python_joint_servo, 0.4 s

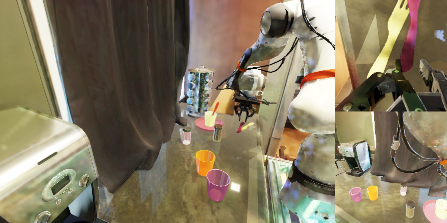R joints -57 29 -12 -118 13 146 17, 209 -552 32, 0 1 -100, 100 -9 0, 34. Camera 235 544 502, 40 -83 -38, -90 -43 -1
arm.servo_j([-0.989, 0.498, -0.212, -2.060, 0.224, 2.540, 0.293])
arm.gripper.move(0.034)

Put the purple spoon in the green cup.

arm.servo_j([-0.988, 0.536, -0.210, -2.061, 0.235, 2.578, 0.297])
